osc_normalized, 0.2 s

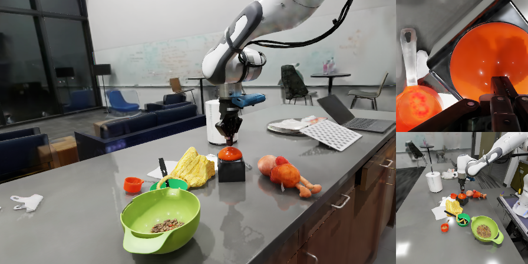R 602 -155 132, 2 0 -100, -5 100 0, 3. Camera 24 481 409, 74 -62 -26, -66 -75 -6

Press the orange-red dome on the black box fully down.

[0.005, 0.001, 0.215, 0.000, 0.000, 0.000, 0.01]
